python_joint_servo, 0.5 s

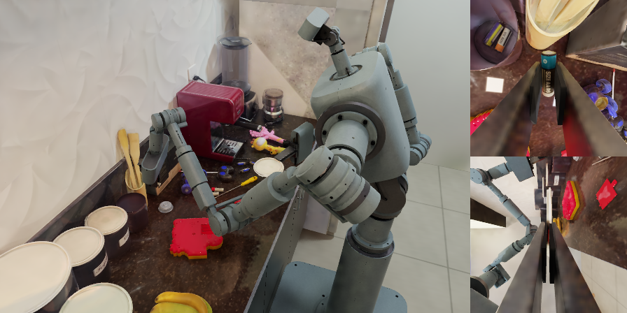R joints 89 -95 -72 -114 90 83 -5, 241 -123 160, 42 90 -8, -3 -7 -100, 2. L joints -153 -104 119 -89 -6 107 -47, 622 150 137, 28 -18 -94, 17 -96 23, 13. Camera -27 995 948, 31 -77 -56, -93 -37 0
right.servo_j([1.560, -1.666, -1.261, -1.995, 1.573, 1.450, -0.088])
right.gripper.move(0.002)
left.servo_j([-2.678, -1.820, 2.071, -1.560, -0.100, 1.866, -0.816])
left.gripper.move(0.013)

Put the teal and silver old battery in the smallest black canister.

right.gripper.move(0.000)
left.servo_j([-2.650, -1.769, 1.937, -1.644, 0.012, 1.876, -0.586])
left.gripper.move(0.000)
